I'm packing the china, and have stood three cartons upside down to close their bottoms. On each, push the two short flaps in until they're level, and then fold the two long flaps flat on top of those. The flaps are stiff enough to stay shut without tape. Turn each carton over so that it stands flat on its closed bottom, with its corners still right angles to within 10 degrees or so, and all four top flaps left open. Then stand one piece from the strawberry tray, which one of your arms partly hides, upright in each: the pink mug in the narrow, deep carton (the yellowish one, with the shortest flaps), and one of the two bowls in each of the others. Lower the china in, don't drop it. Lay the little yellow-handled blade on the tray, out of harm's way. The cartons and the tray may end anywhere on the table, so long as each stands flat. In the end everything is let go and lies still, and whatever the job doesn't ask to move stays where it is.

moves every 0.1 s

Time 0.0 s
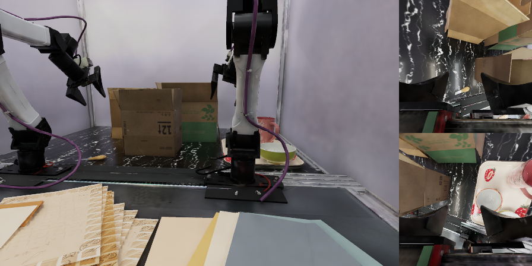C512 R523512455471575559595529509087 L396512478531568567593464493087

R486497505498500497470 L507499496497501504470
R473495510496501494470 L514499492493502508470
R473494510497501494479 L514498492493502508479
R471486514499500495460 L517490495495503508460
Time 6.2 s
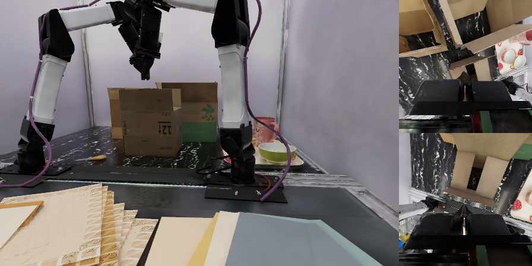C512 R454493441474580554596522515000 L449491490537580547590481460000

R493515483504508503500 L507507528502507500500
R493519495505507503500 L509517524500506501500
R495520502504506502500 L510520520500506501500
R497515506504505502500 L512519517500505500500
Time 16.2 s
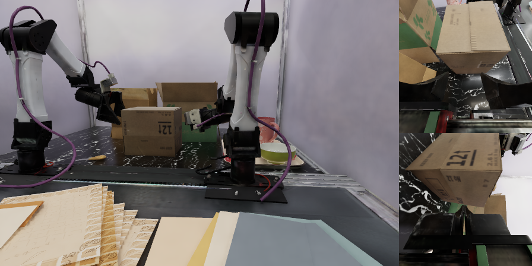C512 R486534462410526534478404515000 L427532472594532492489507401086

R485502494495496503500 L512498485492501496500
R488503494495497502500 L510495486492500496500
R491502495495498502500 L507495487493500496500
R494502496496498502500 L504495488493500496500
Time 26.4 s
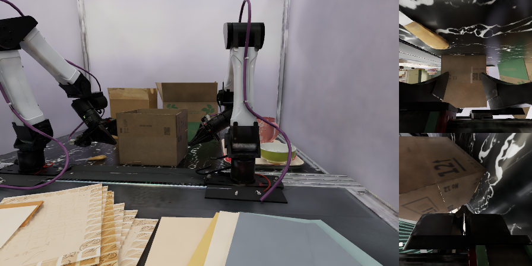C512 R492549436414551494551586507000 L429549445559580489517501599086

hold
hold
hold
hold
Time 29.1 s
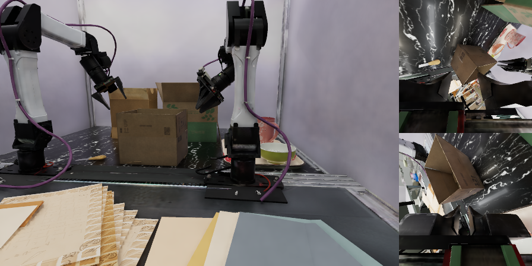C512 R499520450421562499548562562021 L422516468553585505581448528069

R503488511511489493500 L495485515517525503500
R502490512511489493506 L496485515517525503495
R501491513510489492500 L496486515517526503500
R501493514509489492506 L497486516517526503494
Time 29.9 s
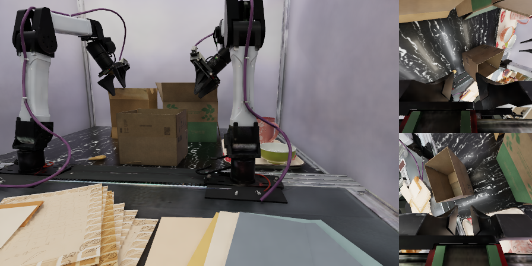C512 R498505459426567504538538584034 L421503481553584511582452468058

R500494517510490493500 L499488517517526501500
R499495517510490492507 L500488517517526501495
R499495518511490492500 L500489518517526501500
R499495518511490492506 L501490518517526500495
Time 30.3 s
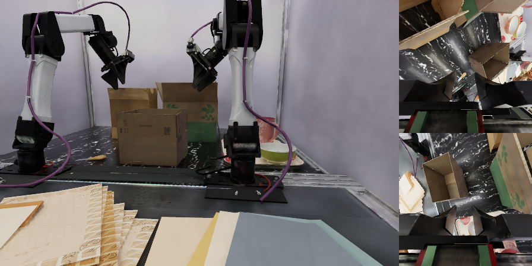C512 R496500464427568506532526591041 L420498487554583514573462443053

R499495519511490492500 L502490518517526499500
R499496520512491492505 L503491518518525499495
R498497520512491492500 L503491519519525498500
R498498520512492493500 L504492519519525498500
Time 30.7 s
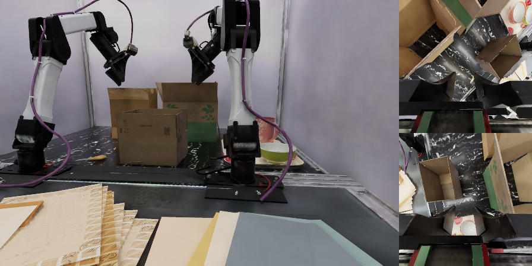C512 R495495468429569510527515595046 L420495492556581516560474424048

R497497522513492493500 L504492519519525497500
R497498523513492493500 L505494519519525497500
R496498524514492493500 L505495518519525497500
R496499526515493493500 L505495517520525497500
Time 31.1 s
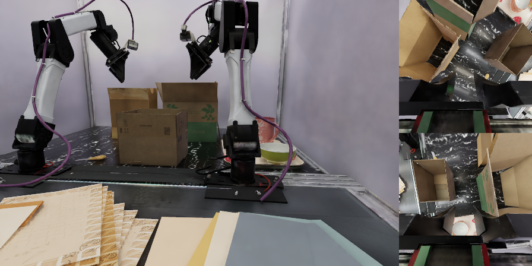C512 R493490472429569514520500598046 L420493497560578519539492408048

R495500528515493493500 L505495518521525497500
R495500532517493493500 L504496518521526497500
R494499536519493493500 L505497519521526496500
R494501537519493493500 L505498521522526496500
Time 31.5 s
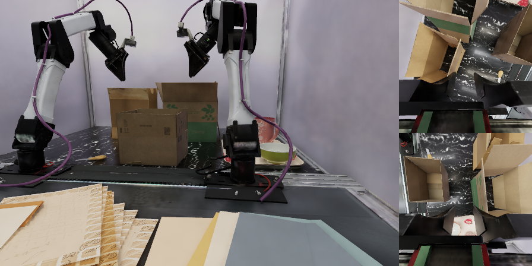C512 R491487476430569519514487598046 L419492501564575518518508402048

R493501539520494494500 L506500520521526496500
R495503534516496494500 L507500516516520496500
R495504534515496495500 L507502516515519496500
R496507532513496495500 L507503516513517496500
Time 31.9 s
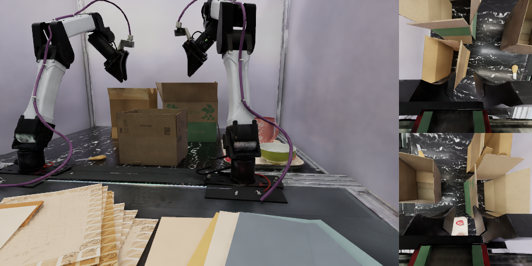C512 R490486481430568524509475596046 L419492504567572517500522403048

R496507532513496495500 L506503515513516496500
R496508529512497495500 L506502514511513496500
R496509527510498495500 L506503513509511496500
R496512525508498495500 L505505512507510496500
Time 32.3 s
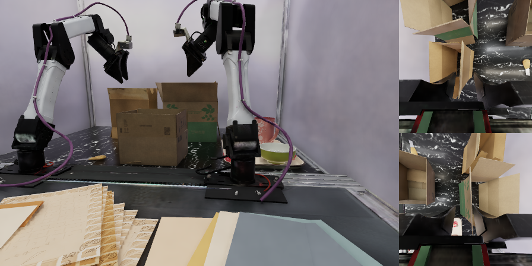C512 R489485485430566527506467594046 L418493506568571516489531406048

R496515524507498495500 L504508512505509496500
R496517523506498495500 L503509513505508496500
R497518522505498495500 L504507510504507496500
R498518520503499495500 L506504507503505496500
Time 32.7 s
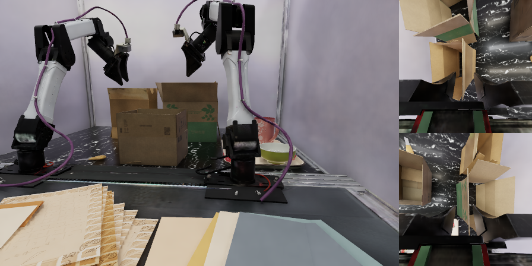C512 R488485487430565529504463593046 L418494508569571515484535408048

R499518518502500495500 L507503505501504496500
R499517517502500496500 L507503505500503496500
R499515516502500496500 L506503505500502495500
R499515515502500496500 L506502504500502495500
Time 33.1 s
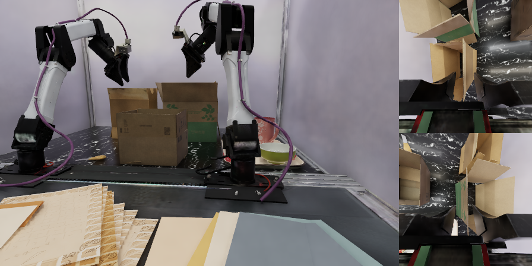C512 R488486489431566529503462593046 L418495509570570514483536408048

R499514513501500496500 L505501502500501496500
R500511509501500497500 L503501502
R501505505 L502502501
hold
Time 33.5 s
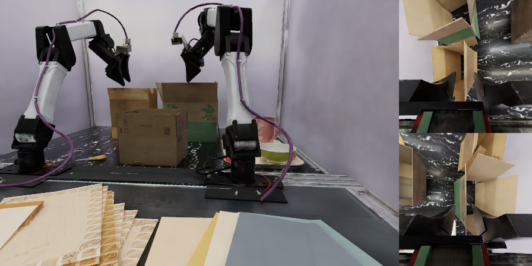C512 R487490492433568529502462593046 L419495510572568514483537409048

R500497499
R500496498
R500497498
R500497497
R500497497
R500497498
R500497498
R500497498
R500497498
R500502506 L500504507501500500500
R499507515 L502508514502499500500
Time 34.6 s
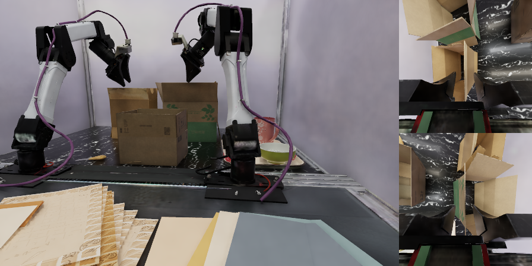C512 R487490492433568530502461592046 L420496510572568513483537409048

R499512520501499501500 L503514518503499500494
R499517525502500501500 L503520520503499500494
R500525520501500501492 L502527514501499500492
R500530514501500501492 L502526509
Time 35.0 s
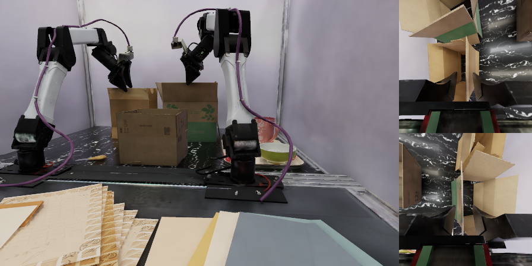C512 R487495496433568529501462592042 L420504514572568513483535408040

R500527507499500501477 L500517500501499500480
R501512502500500501482 L499500494503500500482
R501493503504500502466 L499486495506500499466
R501490502504500502477 L499483496506500499477
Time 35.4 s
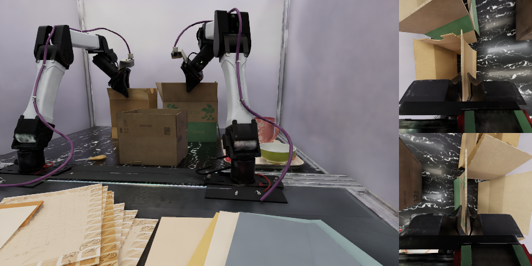C512 R487502497433569527501464593007 L420509512572568512483534407007

R501491501503500502488 L500487498504500500487
R502496498 L500492499
R502496499 L500494500
R502496499 L500493500
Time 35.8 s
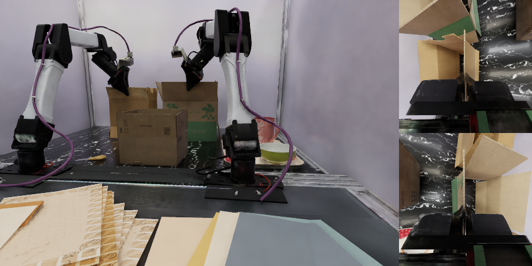C512 R487501497433569528501463593002 L420508512572568512483535408002

R498492494501503501498 L499492497501499500498
R494489489501507501498 L499490495500498500498
R490489481501509501498 L499486483499496501498
R488488478502510501498 L498482472497494501498
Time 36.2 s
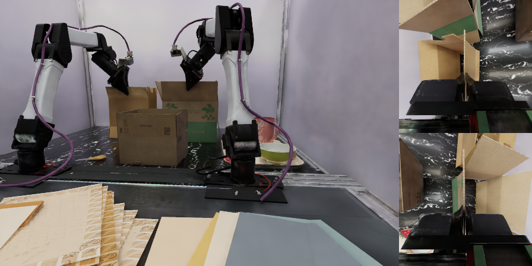C512 R486501492434569530505464593002 L420507510572568513485534407002

R486490475502508501498 L498484459496494501498
R487493475502508501498 L498487454496493501498
R491495485502507501498 L500495465496495502498
R493500485502505500498 L502500468496496502498
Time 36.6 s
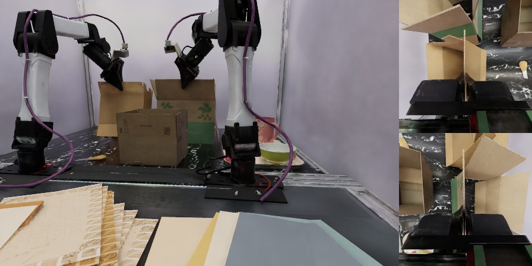C512 R482499482435569532508465593002 L418502497572568515490530405002

R494503483502503500498 L502504469495497502498
R495505488 L500509460492496503498
R496501494 L500506455493497502498
R497497504502503500498 L500502466495497502498
